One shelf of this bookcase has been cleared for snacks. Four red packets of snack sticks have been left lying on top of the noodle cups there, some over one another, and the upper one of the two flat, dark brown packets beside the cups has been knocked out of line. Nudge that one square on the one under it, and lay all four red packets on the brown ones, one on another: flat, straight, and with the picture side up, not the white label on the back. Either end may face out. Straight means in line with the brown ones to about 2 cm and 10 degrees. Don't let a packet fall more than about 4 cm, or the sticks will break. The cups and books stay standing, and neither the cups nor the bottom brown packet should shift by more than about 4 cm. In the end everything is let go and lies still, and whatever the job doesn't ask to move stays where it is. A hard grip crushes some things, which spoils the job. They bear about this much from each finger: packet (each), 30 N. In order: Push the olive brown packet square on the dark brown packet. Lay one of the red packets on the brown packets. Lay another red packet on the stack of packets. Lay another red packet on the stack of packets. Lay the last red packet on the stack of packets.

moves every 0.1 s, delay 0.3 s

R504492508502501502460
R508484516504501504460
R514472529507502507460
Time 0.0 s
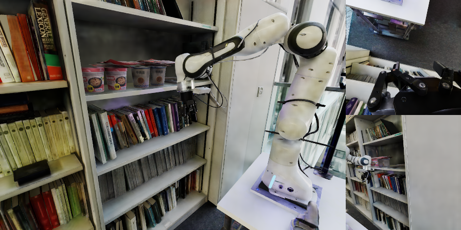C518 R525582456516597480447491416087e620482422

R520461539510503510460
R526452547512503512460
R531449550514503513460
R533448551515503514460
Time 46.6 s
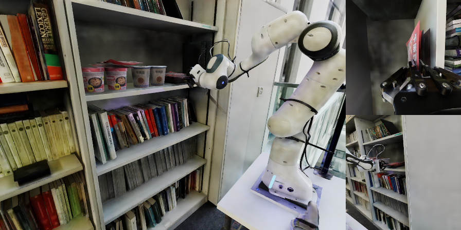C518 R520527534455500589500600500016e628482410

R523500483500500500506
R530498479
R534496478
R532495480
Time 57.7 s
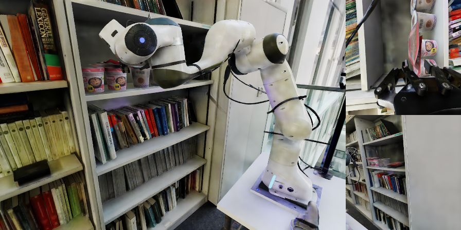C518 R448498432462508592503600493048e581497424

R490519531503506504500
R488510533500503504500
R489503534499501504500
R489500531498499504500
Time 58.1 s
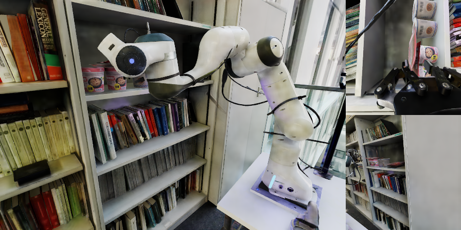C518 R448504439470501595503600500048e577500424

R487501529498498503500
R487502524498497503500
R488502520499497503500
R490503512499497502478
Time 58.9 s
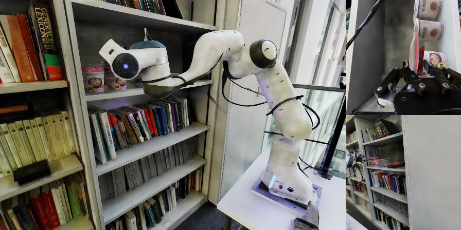C518 R445505454475499597502600502040e575502428

R492503502498497502500
R494503502498497502500
R496503503499498502500
R498502502
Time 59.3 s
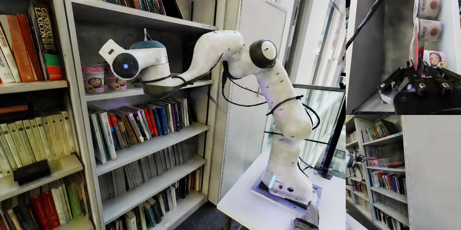C518 R444505454474499596502600501025e575502428

hold
hold
R501496499
R501491499
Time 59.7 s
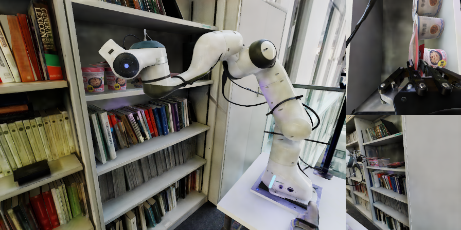C518 R443505454472500596500600500025e575502429

R501480499500500500489
R501470499500500500489
R502464499500500499492
R502462499
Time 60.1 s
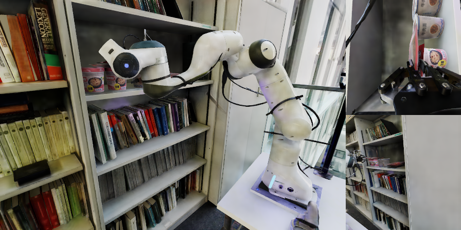C518 R443505454472500596500600500024e575502429

R503470498
R503479497502500497500
R503487496502500497500
R503490495502501497500
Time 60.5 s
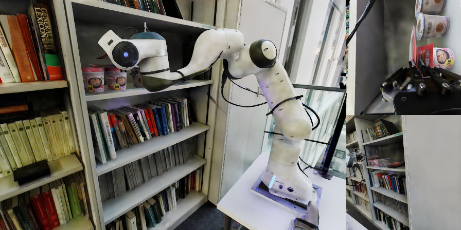C518 R442498455471501596498600498015e575502429

R503490495502501497500
R503490495502501497500
R504491497
R504494499
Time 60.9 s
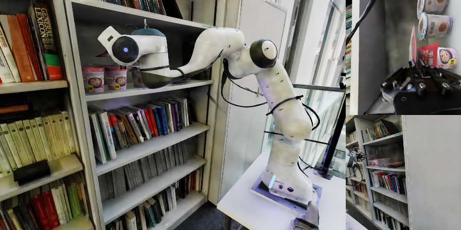C518 R442496455471501596498600498015e576502428

R504496501
R504498501
R503499501
R503500500
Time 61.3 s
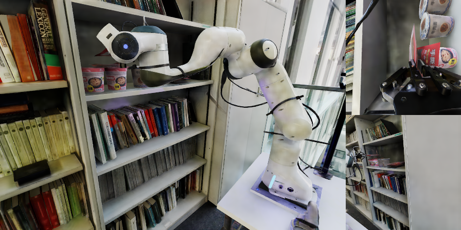C518 R442494454471501596500600499016e575502428

hold
hold
hold
hold
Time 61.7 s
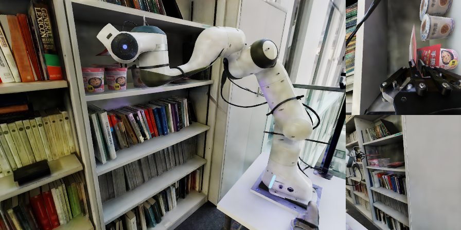C518 R443494454472500596501600500016e575502427

hold
R510494509500499501500
R520487518
R521488518
R525490523499497500500
R528494524499495500500
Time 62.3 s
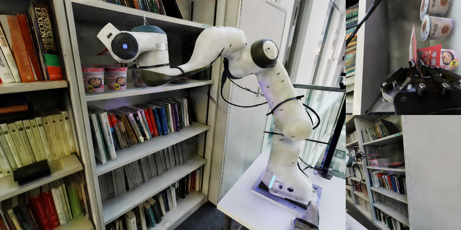C518 R444492455473500596500600500016e576501427

R531495528499494500500
R536498531499494501500
R539501532499495501500
R541504531499496501500
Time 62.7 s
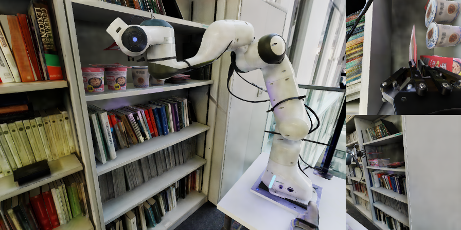C518 R450486463473499596501600501016e585495429

R532507520499497501500
R533508520499497502500
R533509522499496502500
R536508527498496502500
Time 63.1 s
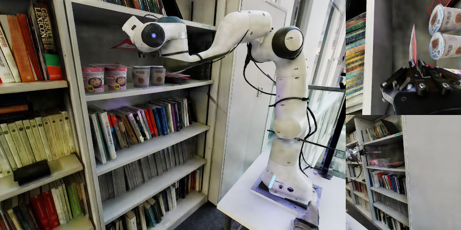C518 R459483474470499595501600501016e598488427

R531507521498497502500
R533507521498497502500
R533508521498497502500
R535510525498496503500
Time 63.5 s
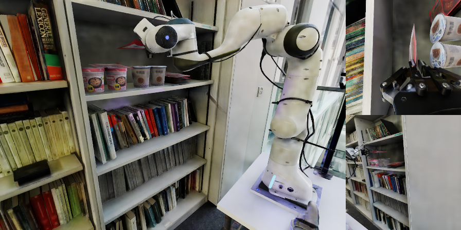C518 R467483482468499595502600502016e608484421

R529509519497497503500
R530510519497497503500
R530510520497497503500
R533511524497496502500
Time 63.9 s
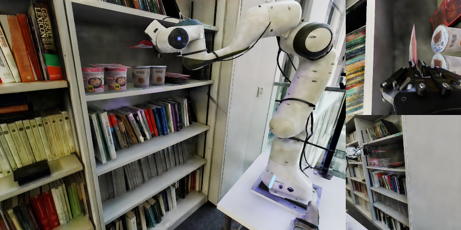C518 R476482491466498594502600503016e616483414

R526510518497497502500
R526510519497496503500
R526509519497496503500
R529509523497496503500
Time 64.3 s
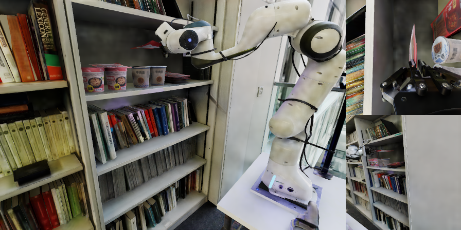C518 R485483499465498594502600503016e622482409

R523508517498496502500
R523508518499496502500
R523508519499495502500
R527509524499495502500
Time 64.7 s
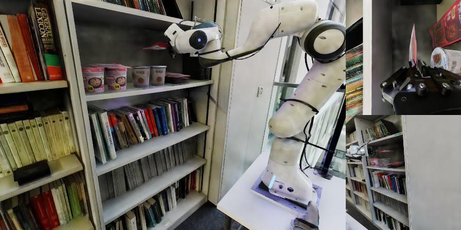C518 R494483508464500593502600501016e626483406

R520508518499496502500
R521510519499496502500
R521511519499496503500
R525512523498495503500
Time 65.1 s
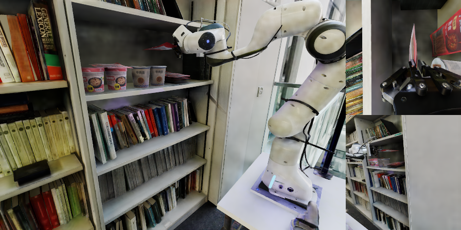C518 R502483516462499593502600501016e629483405

R519511517498496502500
R519516517498496502500
R519521517498496502500
R521526520498495502500
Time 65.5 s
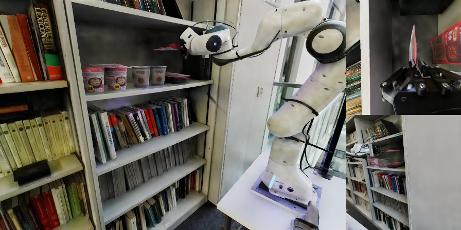C518 R510484524461499592501600502016e630483405

R516522515497496502500
R510530509497497502500
R503539504497497502500
R500548501497496502500e502499508
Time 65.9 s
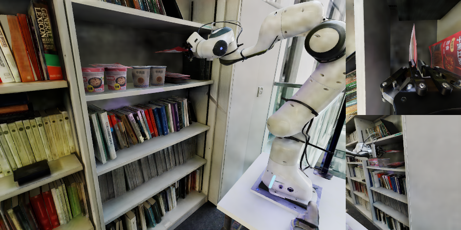C518 R518488532459498591502600503016e631483405

R498554500497497502500e502498510
R495554499497498503500
R492545497498498503500
R491540496498498503500
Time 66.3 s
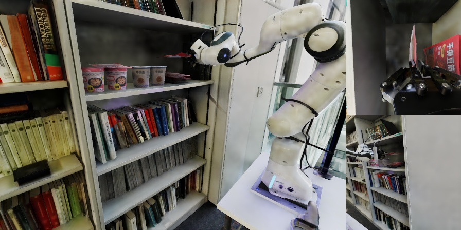C518 R522497535458499591502600502016e632483406

R492534496499499503500
R493527496499499503500
R493524496499499503500
R492521496499498503500
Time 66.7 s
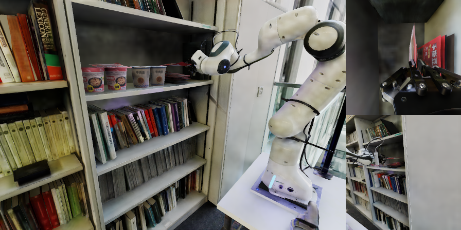C518 R522510535457500590502600501016e633482409

R492519496499498503500
R492518496499498503500
R492517496499499503500
R492517496
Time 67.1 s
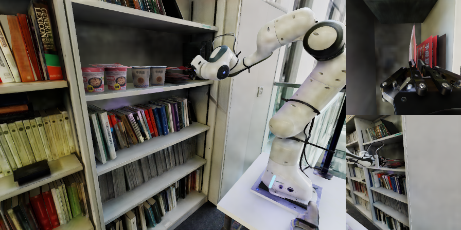C518 R522516535457500590502600501016e632482409

R492517496
R492516496
R492512496499498502500
R492509496499498502500
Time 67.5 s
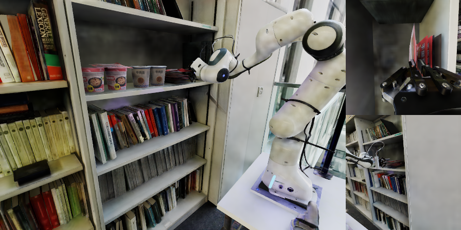C518 R522519535457500591502600501016e632482410

R492507496499498502500
R492507496499498502500
R492507496499498502500
R493507496
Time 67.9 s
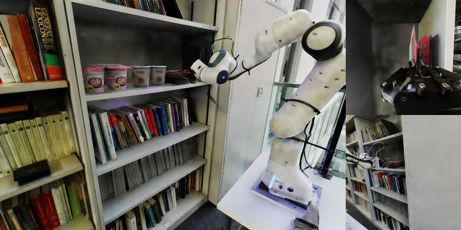C518 R522521536457500591502600501016e631482411

R494506497
R497504499
R499502500
hold
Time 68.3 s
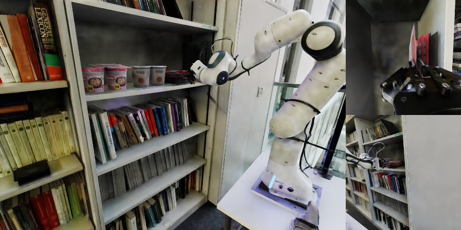C518 R521522535456499590500600501016e631482411

hold
hold
hold
hold
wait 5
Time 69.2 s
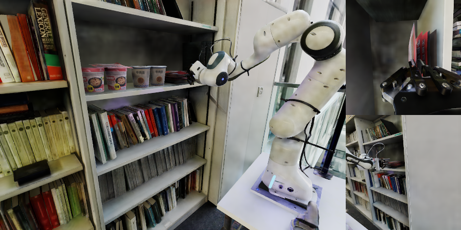C518 R520523534456500590500600500016e631482411

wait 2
R500502500500500500526
R501504500500500500526
R506504494500500500523
R512503488500500500514
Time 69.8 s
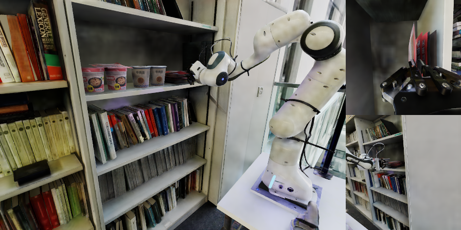C518 R520523535456500590500600500017e631482411

R521502483500500501505
R528499480
R530497480
R527497483
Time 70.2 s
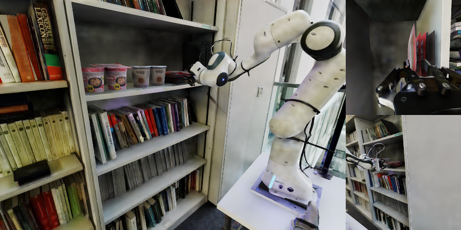C518 R521524534456500590501600500041e631482410

R525499487
R522500490
R520502493
R518502494
